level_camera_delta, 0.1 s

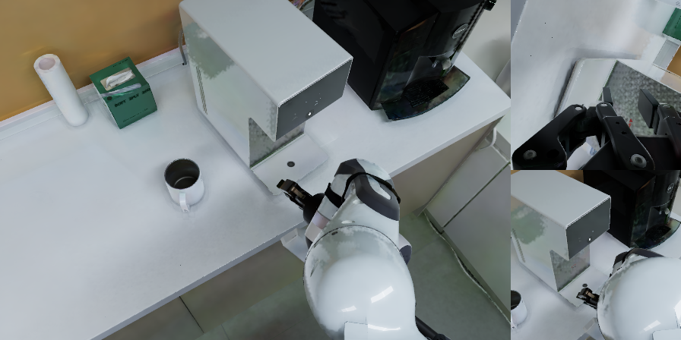R 70 920 443, -50 56 66, -60 -78 21, 29. Camera 1019, 0 88 47, 100 0 0

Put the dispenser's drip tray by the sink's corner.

R540528508488519520497
